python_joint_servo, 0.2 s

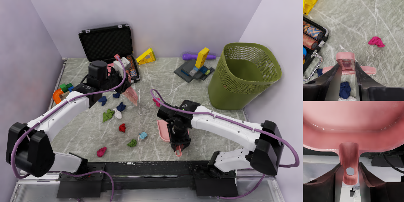R joints 55 80 60 -73 -3 50, 81 -127 121, -7 0 -100, 8 -100 -1, 26. L joints -22 81 59 -6 20 11, 370 96 216, 64 -64 -43, -71 -70 0, 22. Camera -124 7 858, 52 -3 -86, -2 -100 2
right.servo_j([0.960, 1.395, 1.047, -1.266, -0.054, 0.872])
right.gripper.move(0.026)
left.servo_j([-0.386, 1.416, 1.034, -0.098, 0.355, 0.184])
left.gripper.move(0.022)

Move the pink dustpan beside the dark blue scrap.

right.servo_j([1.078, 1.423, 1.065, -1.267, -0.053, 0.730])
right.gripper.move(0.000)
left.gripper.move(0.000)
